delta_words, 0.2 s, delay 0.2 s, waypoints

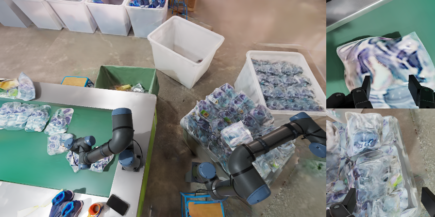R 915 938 249, 23 97 12, 46 0 -89, 88. L -564 1321 229, 29 94 -19, -55 0 -84, 55. Camera 1428, 0 88 48, 100 0 0

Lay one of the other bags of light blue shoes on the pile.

R right 0 tipaway 0 L right 9 down 21 near 2 tipaway 0 open 1
